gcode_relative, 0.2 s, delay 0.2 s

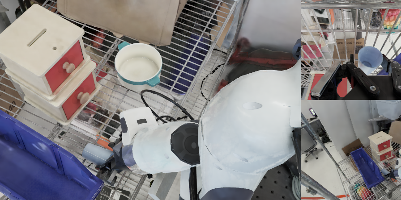R 608 156 20, 56 3 -82, -6 100 -1, 60. Camera 356 389 864, 25 -43 -87, -87 -49 0

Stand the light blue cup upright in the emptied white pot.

G91 G1 X-0.3 Y0.7 Z0.2 A0.0 B0.0 C0.0 S55.7
